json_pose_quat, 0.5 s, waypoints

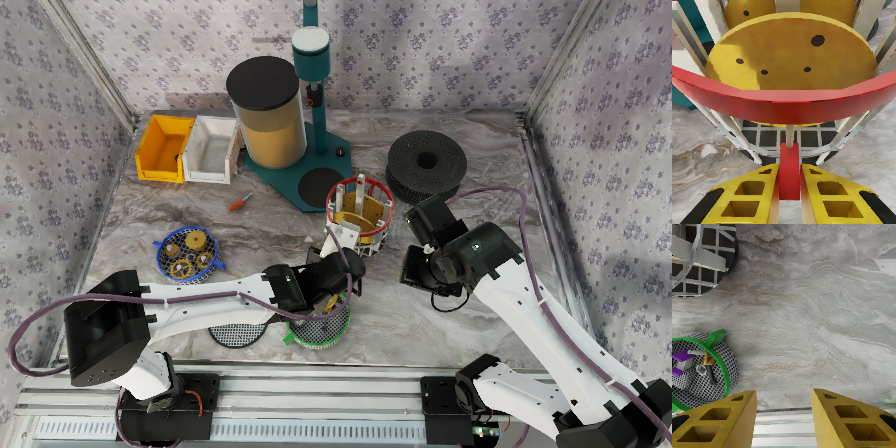R 187 -189 171, 22 13 -97, -21 -96 -18, 30. L 263 -48 124, 75 -29 -60, -37 -93 -1, 9. Camera -84 -49 877, 48 2 -88, 1 -100 -2
{"right": {"position": [0.187, -0.189, 0.171], "rotation": [0.080, -0.985, 0.117, -0.102], "gripper": 0.030}, "left": {"position": [0.263, -0.048, 0.124], "rotation": [0.079, 0.877, -0.173, 0.440], "gripper": 0.009}}

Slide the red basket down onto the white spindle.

{"right": {"gripper": 0.032}, "left": {"position": [0.264, -0.048, 0.065], "rotation": [0.083, 0.876, -0.163, 0.446], "gripper": 0.000}}
